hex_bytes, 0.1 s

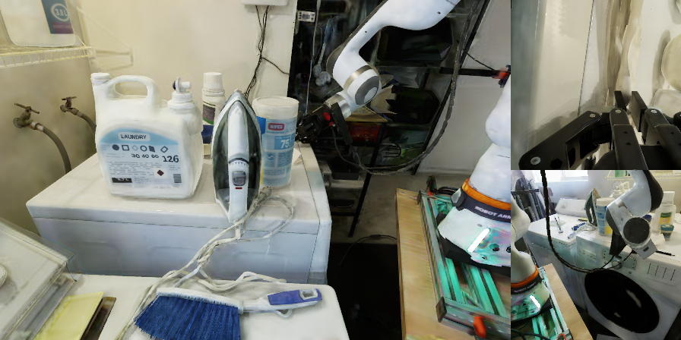R 134 324 820, -81 55 -22, -54 -84 -11, 9. Camera 353, 2 48 88, 100 -4 0

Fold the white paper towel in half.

7FC80A801800800800FFF
